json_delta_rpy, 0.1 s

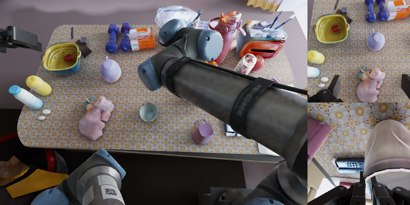R 427 -194 130, -23 -53 -81, 97 -22 -13, 8. L 375 341 431, 47 -2 -88, 2 -100 3, 88. Camera 79 -8 753, 43 5 -90, 4 -100 -3

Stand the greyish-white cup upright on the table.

{"right": {"position": {"x": -0.1, "y": 0.0, "z": -1.3}, "grip": 0.00}}
